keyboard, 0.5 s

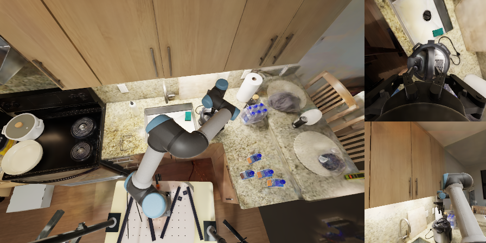R 239 979 604, 0 100 0, 33 0 94, 62. Camera 1347, 0 89 45, 100 0 0

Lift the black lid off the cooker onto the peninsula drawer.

> d1 f1
